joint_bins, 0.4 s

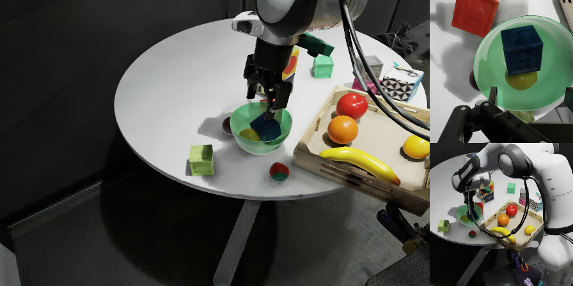R joints 15 30 4 -113 15 148 -79, 587 233 126, 2 18 -98, -100 5 -1, 83. Camera 137 531 561, 65 -26 -71, -44 -90 -8

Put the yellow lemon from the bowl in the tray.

128 128 128 128 128 128 128 240
